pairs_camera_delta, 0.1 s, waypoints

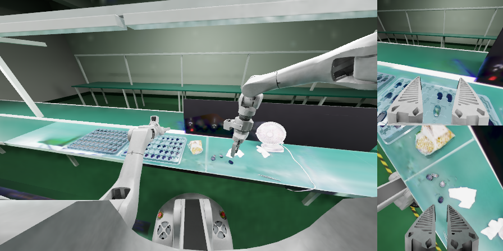R 281 170 669, 0 86 51, 67 -38 64, 38. L -218 27 877, -1 -4 100, 100 -2 1, 119. Base. Camera 570, 0 -87 -50

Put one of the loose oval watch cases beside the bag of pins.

R: position x=-2 y=+26 z=+16 rotation rx=-0.4 ry=+0.6 rz=+0.8 grip=+2 | L: position x=+0 y=+0 z=+0 | base forward=-1 left=+0 turn_left=+0.0
